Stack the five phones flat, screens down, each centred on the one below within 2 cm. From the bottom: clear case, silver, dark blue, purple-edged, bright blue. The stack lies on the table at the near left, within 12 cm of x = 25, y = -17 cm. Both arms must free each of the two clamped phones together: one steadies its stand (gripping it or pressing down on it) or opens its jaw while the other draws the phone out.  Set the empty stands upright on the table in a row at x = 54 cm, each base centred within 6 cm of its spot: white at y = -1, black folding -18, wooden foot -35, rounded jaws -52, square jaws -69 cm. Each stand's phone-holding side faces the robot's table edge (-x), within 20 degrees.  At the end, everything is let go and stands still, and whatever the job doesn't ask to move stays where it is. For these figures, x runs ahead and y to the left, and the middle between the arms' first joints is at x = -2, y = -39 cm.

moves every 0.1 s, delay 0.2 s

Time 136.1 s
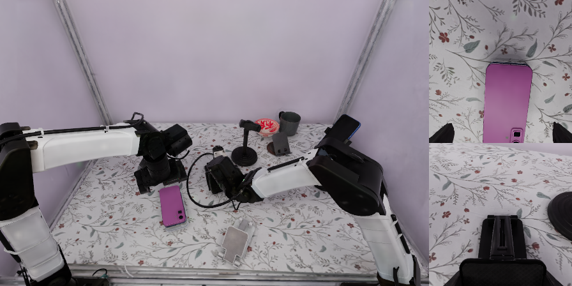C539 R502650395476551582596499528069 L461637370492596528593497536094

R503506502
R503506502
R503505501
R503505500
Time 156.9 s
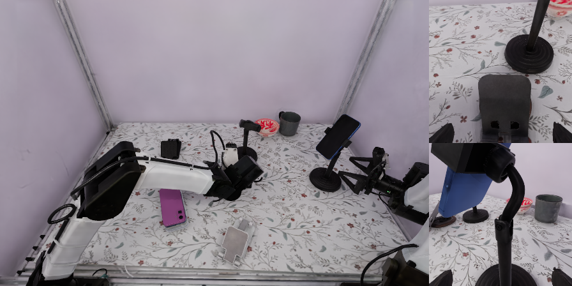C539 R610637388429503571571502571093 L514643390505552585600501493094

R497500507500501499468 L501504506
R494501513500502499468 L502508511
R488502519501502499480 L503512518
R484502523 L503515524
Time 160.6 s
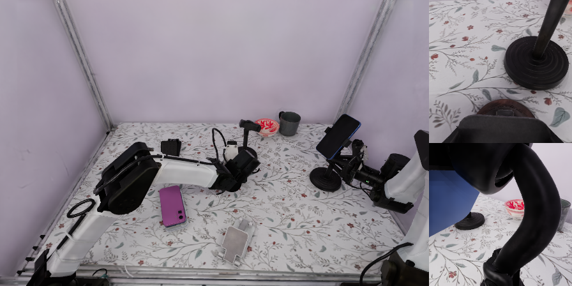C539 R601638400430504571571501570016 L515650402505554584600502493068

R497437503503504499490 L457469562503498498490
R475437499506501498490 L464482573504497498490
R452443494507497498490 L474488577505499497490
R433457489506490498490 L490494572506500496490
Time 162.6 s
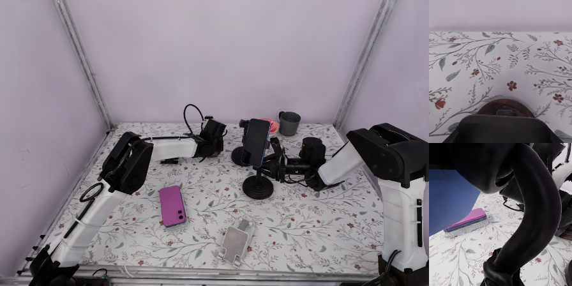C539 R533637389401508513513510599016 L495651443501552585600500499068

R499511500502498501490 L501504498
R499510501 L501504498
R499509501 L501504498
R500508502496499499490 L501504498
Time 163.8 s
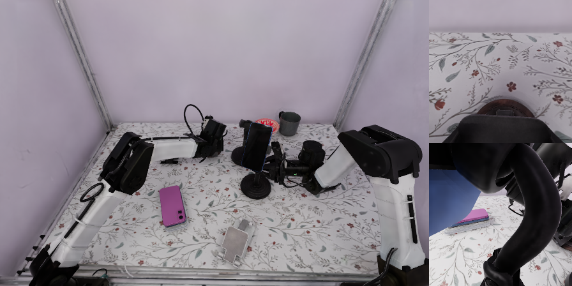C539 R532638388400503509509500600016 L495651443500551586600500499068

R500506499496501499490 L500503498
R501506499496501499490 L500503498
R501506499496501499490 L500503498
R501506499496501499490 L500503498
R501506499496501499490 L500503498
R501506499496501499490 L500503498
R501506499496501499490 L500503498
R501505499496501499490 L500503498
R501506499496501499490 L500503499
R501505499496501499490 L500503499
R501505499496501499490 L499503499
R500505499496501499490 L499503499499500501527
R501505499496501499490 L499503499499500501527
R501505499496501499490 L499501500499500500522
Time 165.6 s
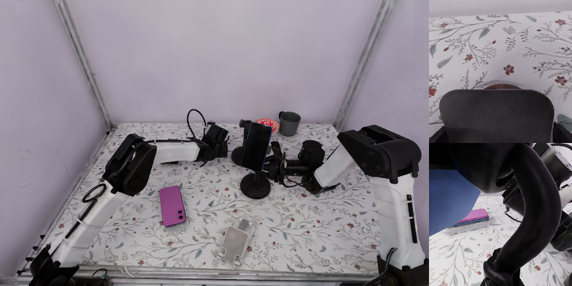C539 R532638389400503508508500600016 L496657439501556583600504497094

R501505499496501499490 L499474500505498496500
R501505499496501499490 L498469492505498496500
R501505499496501499490 L498459474505499497500
R501505499496501499490 L500447460505500497500
R501505499496501499490 L503432446507503496500
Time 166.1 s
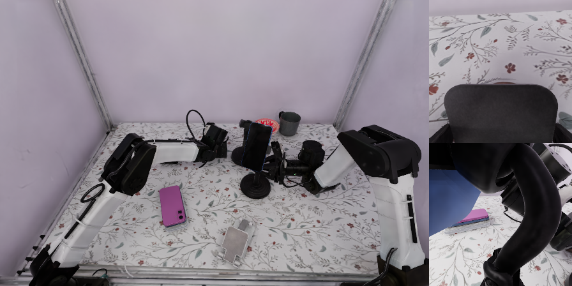C539 R532638389400503508508500600016 L495657438500557582600504497094

R501505499496501499490 L508423438509506494500
R500505499496501499490 L507422435510509493500
R500505499496501499490 L505424437510511493500
R501505499496501499490 L506426441510513493500
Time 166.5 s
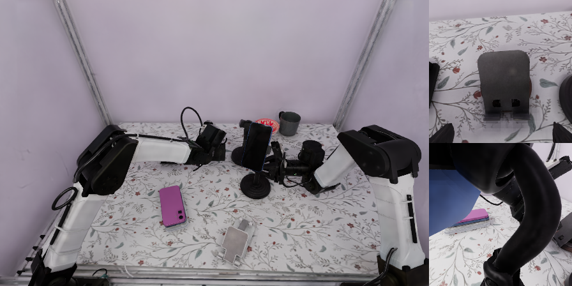C539 R532638389400503508508500600016 L494642420505555583600503492094

R501505500496501499490 L509429442510516494500
R501505499496501499490 L521430445511521494500
R501505499497501499490 L531432446511524494500
R501505499496501499490 L547439457511524494500
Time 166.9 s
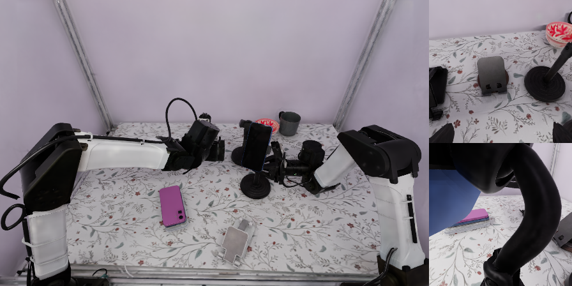C539 R532638389400503508508500600016 L495620401520547586598497479094

R501505499496501499490 L558448465511523494500
R501505499496501499490 L571464475508518496500
R501505499496501499490 L581471482507513496500
R501505499496501499490 L570485484504509498500
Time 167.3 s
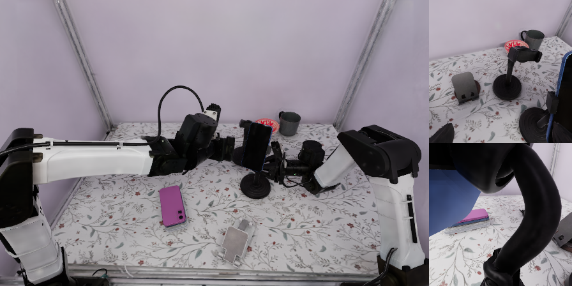C539 R532638388400503508508500600016 L507603387541537583590494458094

R501505499496501499490 L550500482502506501500
R501505499497501499490 L522505488501502503500
R501505499496501499490 L508500496
R501505499496501499490 L503497501
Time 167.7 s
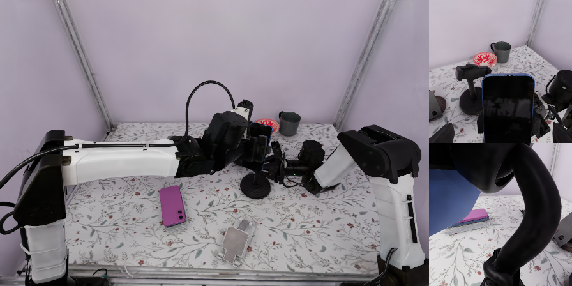C539 R532638388400503508508500600016 L528598381553531579585491447094

R501505499496501499490 L502498502
R501505499497501499490 L503499501
R501505499496501499490 L503499501
R500505499496501499490 L503500501
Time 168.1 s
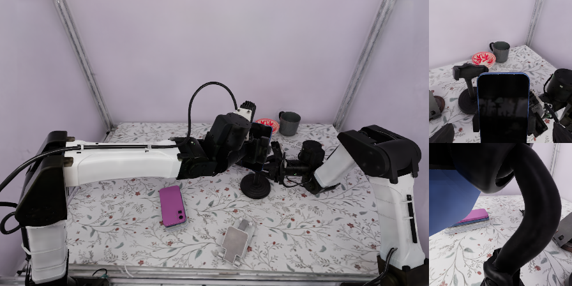C539 R532638388400503508508500600016 L529597380552531580585492448094

R501505499496501499490 L502503500
R501505499496501499490 L501504499
R501505500496501499490 L501503498
R501505499496501499490
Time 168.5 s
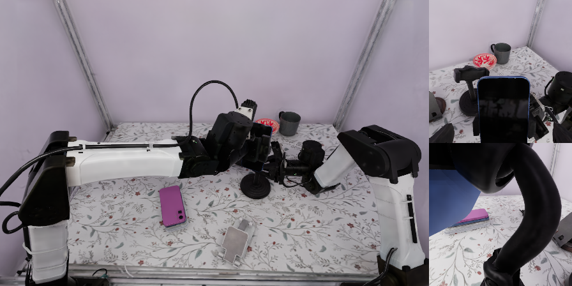C539 R532638388400503508508500600016 L529597381551530580585492448094

R501505499496501499490
R501505499496501499490
R501505499496501499490
R500505499496501499490
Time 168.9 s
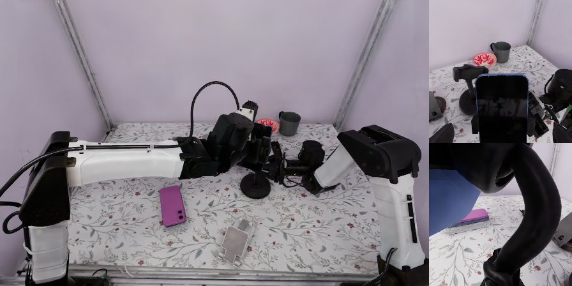C539 R532638388400503508508500600016 L529597381551531580585493448094

R500505499496501499490 L502501506
R501505499496501499490 L505503510499499500500
R501505500496501499490 L509505516
R501505500496501499490 L512507519499498500500
R501505499496501499490 L511510522
R501505499497501499490 L509510525499497500500
R501505499496501499490 L507509526
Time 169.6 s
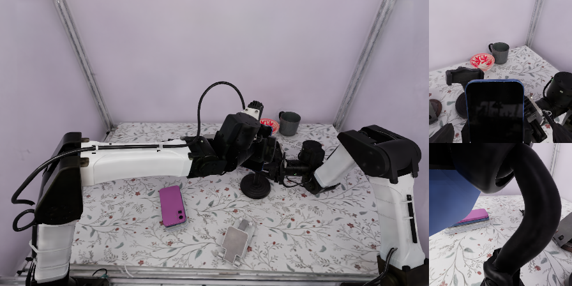C539 R532638388400503508508500600016 L534599383551531580585493448094

R501505499496501499490 L507507526
R501505499496501499490 L506505522
R501505499496501499490 L505504519
R501505499497501499490 L503503512
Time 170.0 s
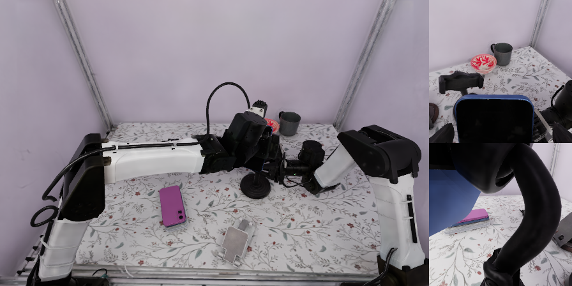C539 R532638388400503508508500600016 L537602390548531582587494451094

R501505499496501499490 L501501508
R501505499496501499490 L500500505
R501505499496501499490 L499499504
R501505499496501499490 L499499505
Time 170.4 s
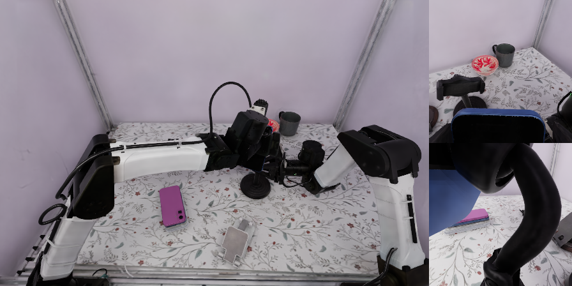C539 R532638388400503508508500600016 L538603393547531582587494452094

R501505499496501499490 L499499504
R500505499496501499490 L499500504
R500505499496501499490 L500499503
R501505499496501499490
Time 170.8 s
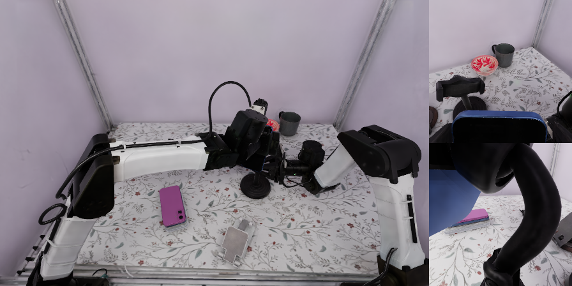C539 R532638388400503508508500600016 L538603393548531582587494451094

R501505500497501499490
R501505500496501499490
R501505499496501499490 L500502499
R501505499496501499490 L500502499
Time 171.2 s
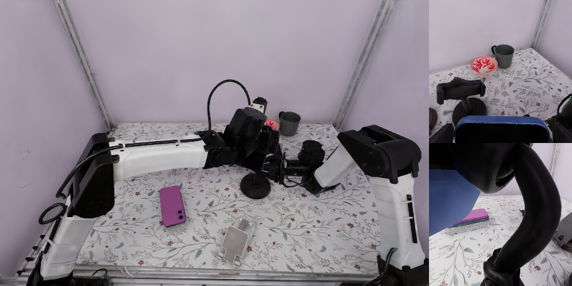C539 R532638388400503508508500600016 L538602394549531581587493451094

R501505499496501499490 L500502499
R501505499496501499490 L500502499
R501505499497501499490 L500502499
R501505499497501499490 L500502499
R501509498495501499490 L500502499500500500461
R501513498493501498490 L500502499500500500461
R502524495488501496490 L500502499500500500475
R503534493484502495490 L500502499500500500485
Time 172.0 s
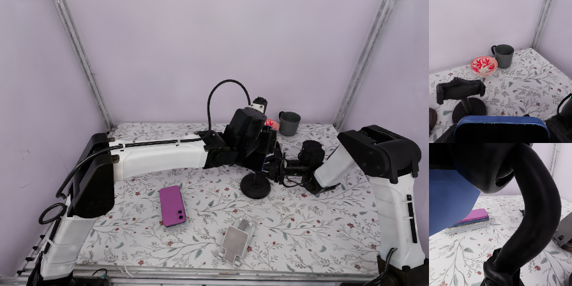C539 R532638388400503508508500600016 L538602394549531582587493451076

R505543489480502494490 L496503503500498501485
R507552485476501493490 L491504507500496503485
R510552483476500493490 L478507518501491506490
R512554479474498493490 L464510528502486510490
R514553477474497493490 L454512535502485511490
R515552475474496494490 L443514542502483513490
R516552474474496494490 L441515542501489509490
R516553475474496494490 L440516542499494506490
R516551475475496494490 L442516541497499502490
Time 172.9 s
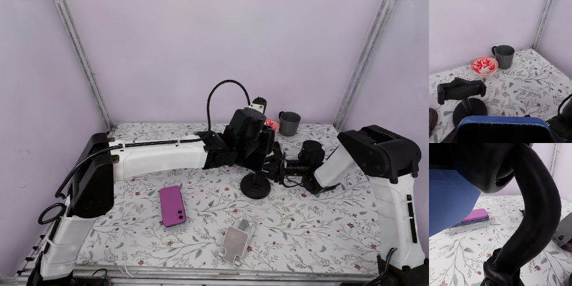C539 R532638388400503508508500600016 L538602394549530582587493450071

R516551475475496494490 L447516539495503499490
R516550475475496494490 L455515535495506496490
R516551475475496494490 L458515534494508494490
R515551475475497494490 L461513533494508493490
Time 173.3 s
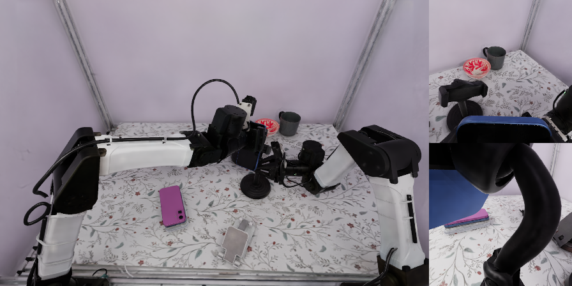C539 R532638388400503508508500600016 L534602395562528573578484439071

R514551476475497494490 L464512531493508492490
R512551478475498493490 L475509521494508493490
R510551481476499493490 L486505510494508494490
R508551483476500492490 L497501499495506496490
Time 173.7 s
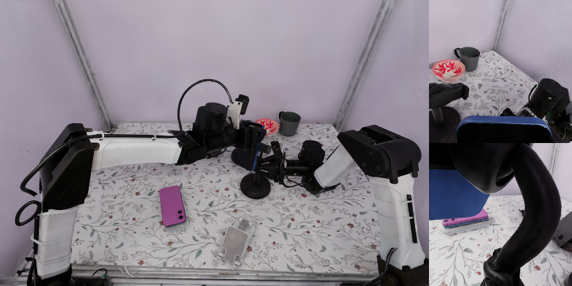C539 R532638389400503509509501600016 L533601393581521555559471424071

R505552485476501492490 L505498491495506497490
R505552486476501492490 L508497492496502499490
R505554486475502492490 L511496492497500500490
R506553487475502492490 L508493496497497501490
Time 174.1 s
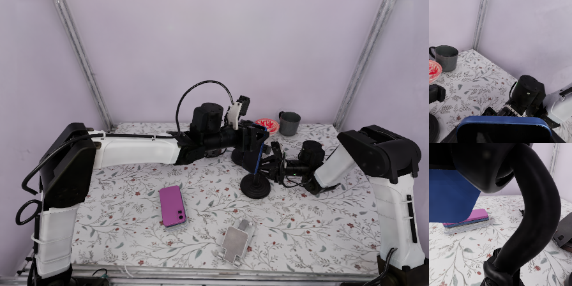C539 R532638388400503509509500600016 L537600388589517542546465418071

R506552487476502492490 L510489494498497500490
R504538491482501494490 L505484493498496500490
R503525495487501496490 L503479490499496499490
R502513498492501498490 L497474488500496499490
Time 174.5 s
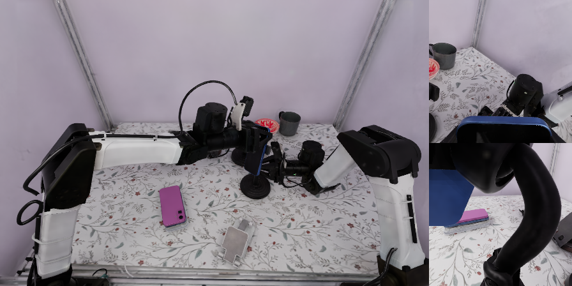C539 R532638388400503509509500600016 L538600387588520543547464419071

R501502501497500499490 L492462491502495497490
R501504499497500499490 L492462491501496497490
R501505499496500499490 L493462491502498496490
R501505499496500499490 L495461493502499494490
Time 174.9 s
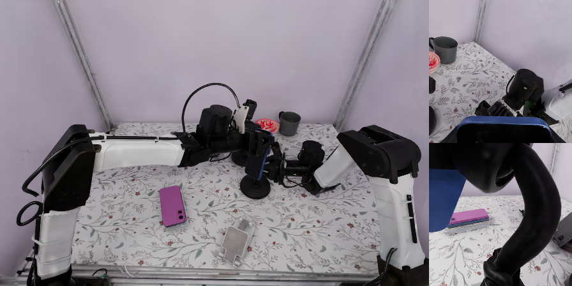C539 R532638388400503509509500600016 L539602385586525545551465421071

R501505499496500499490 L496460494503499493490
R501505499496500499490 L496460494503499493490
R501505499496500499490 L496460494503499493490
R501505499496500499490 L497461495503499493490
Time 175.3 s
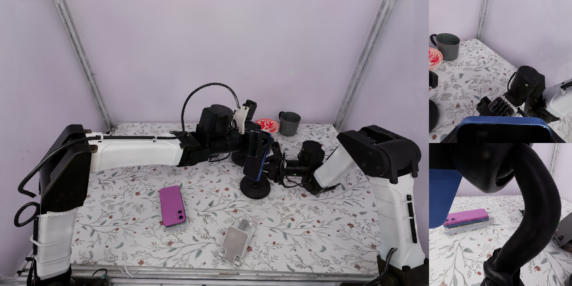C539 R532638388400503509509500600016 L538602385585527545553466422071

R501505499496500499490 L499465497504499493490
R501505499496500499490 L500476501503499494490
R501505499496500499490 L501490503502500497490
R501505499496500499490 L502500503
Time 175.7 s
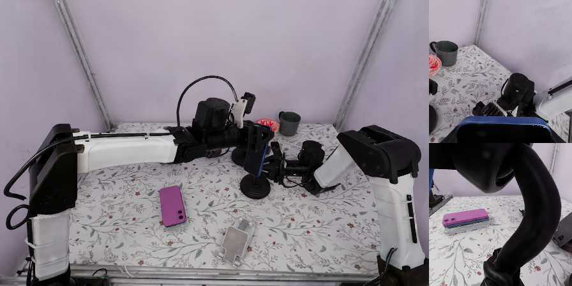C539 R532638388400503509509500600016 L537594383586523546551465422071

R501505499496500499490 L502502503
R501505499496500499490 L502502502
R501505499496500499490 L502502503
R501505499496500499490 L502503502
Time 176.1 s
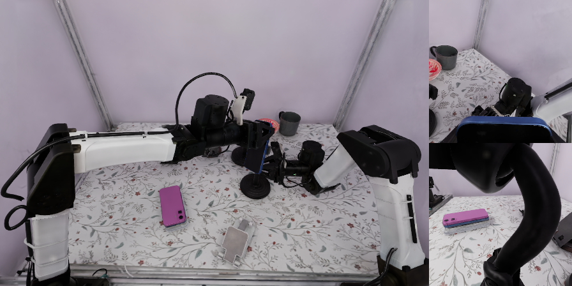C539 R532638388400503509509500600016 L537592383586521546551464422071

R501505499496500499490 L502504502
R501505499496500499490 L502505501
R501505499496500499490 L502506501
R501505499496500499490 L501507501
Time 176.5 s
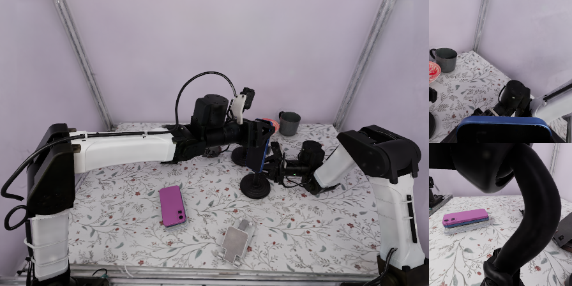C539 R532638388400503509509500600016 L537591383586520546550464421071

R501505499496500499490 L501508501
R501505499496500499490 L501507500
R501505499496500499490 L501505500
R501505499496500499490 L500503499
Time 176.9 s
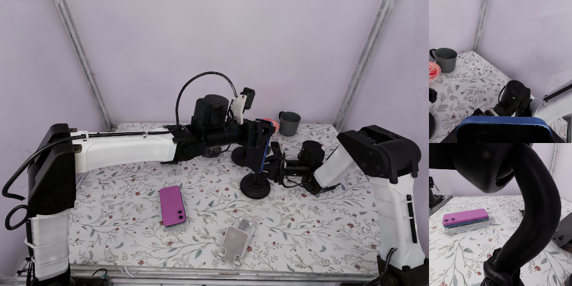C539 R532638388400503509509500600016 L537591383586520546550464421071

R501505499496500499490 L500501500
R501505499496500499490
R501505499496500499490
R501505499496500499540 L495498496494501494490
R501505499496500499540 L490495493488501488490
R501503499498500499540 L478489490482502477490
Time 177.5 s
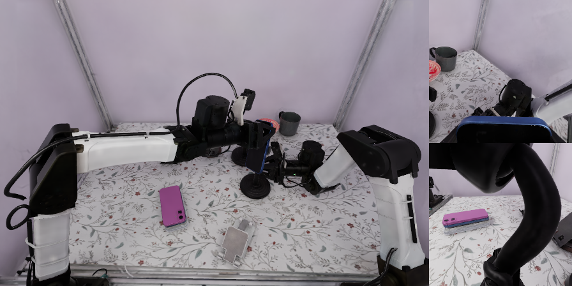C539 R532638388400504509509501600018 L537592383586520546550464421071

R499483502511498503540 L465483488478502469490
R505466501520495506537 L456466489478501460490
R513460498524493507521 L454448490480500452490
R531461499520496507500 L456439486484501450490
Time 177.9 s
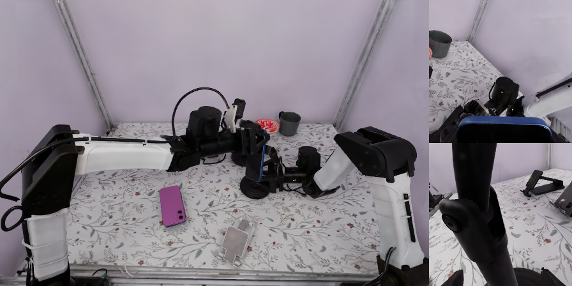C539 R533647387401511510512520597083 L533598381589516543545445430071

R545462500516498506500 L456442483486502451490
R547455490508503506500 L461450484490502460490
R542446481501506506500 L465456486494502468490
R527430465495509508500 L473464491497501478490
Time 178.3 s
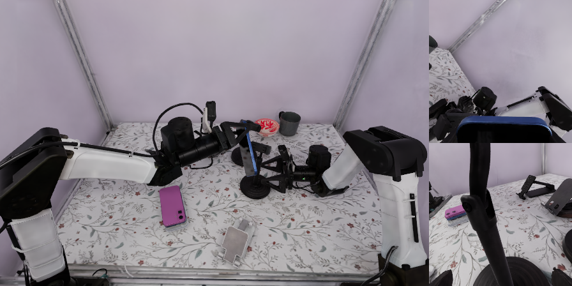C539 R543645389401508514515520597093 L522590379589489545519420443071

R516418458493511510500 L479473494499500486490
R506412458491514514500 L484481496499500492490
R502411462489517518500 L487489497499499496490
R495414467486518523500 L489494498498499497490
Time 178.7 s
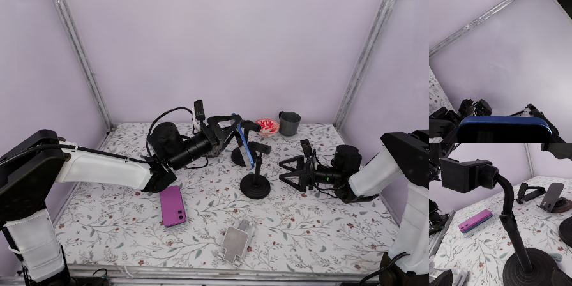C539 R553629378403506524525536590093 L517582377586473544501416445071

R490417468483518527500 L489496499
R485423474480517532500 L491496499
R483431479477516534500 L494496500
R478445487476513534500 L497498501
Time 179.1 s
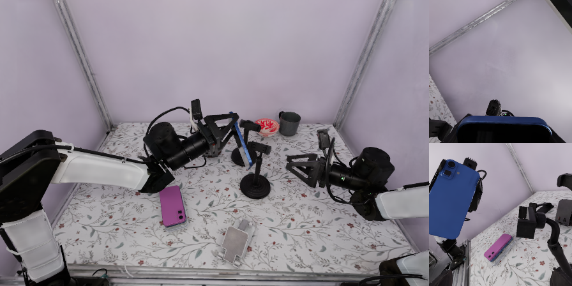C539 R550606365408494538529554579093 L515580376585471544499416446071

R474455493477511533500 L499501502
R464469501484508528500 L500504502
R456474506491506523500 L501504501
R465474506500505519500 L501503501
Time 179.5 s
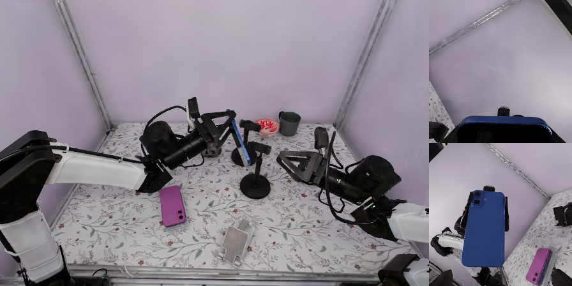C539 R539594356413483547516579559093 L514579376584470544498416446071

R477468502508505517500 L501503501
R496454497514505518500 L501503500
R503446496516504518500 L502503500
R505449496515502516500 L501502500
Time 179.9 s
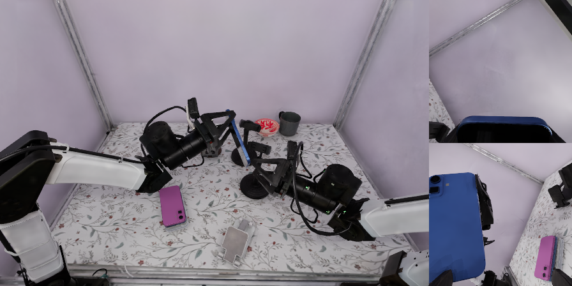C539 R526603358415489552515589543093 L514579376584470545498416446071

R504453496514501514500 L501502500
R503455495514500513500 L501503500
R503456495513500512500 L501502500
R503459495513500512500 L501502500
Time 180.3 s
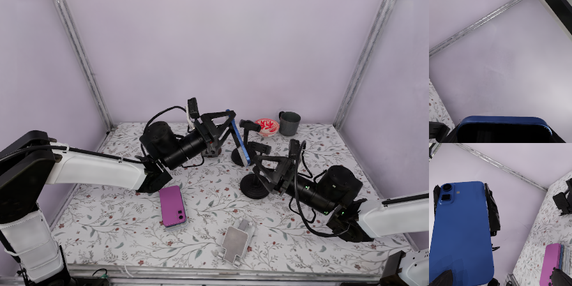C539 R526601358417484554513588545093 L514579376584470545498416446071

R503466495511500510500 L501502500
R503473494509500508500 L501502500
R503481495507500505500 L501502500
R502487497505500503500 L501502500
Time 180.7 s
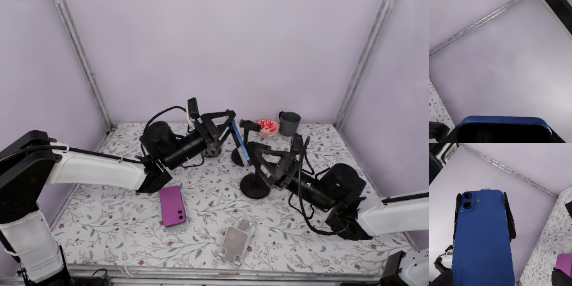C539 R526594358418476553507586550093 L514579376584470545498416446071

R502492498503500502500 L501502500
R502495499 L501502500
R501498499 L501502500
L501502500
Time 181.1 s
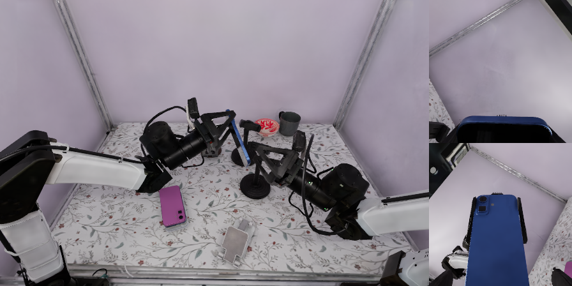C539 R526591357419470551504584554093 L514579376584470545498416446071

L501502500
L501502500
R500502501 L501502500
R500503501 L501502500
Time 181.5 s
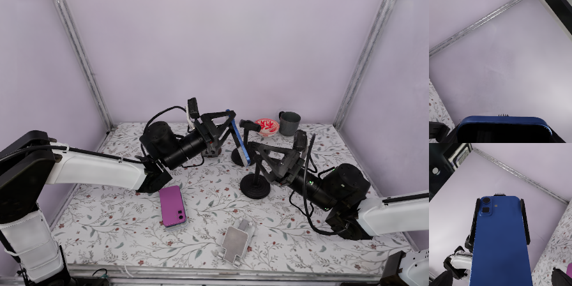C539 R527590357420469551503583555093 L514579376584470545498416446071

R500503501 L501502500
R499503500 L501502500
R499503500 L501502500
R499503500
R495500503
R490497506500501500500
R484494510
R479494513
R477498515
R477500516
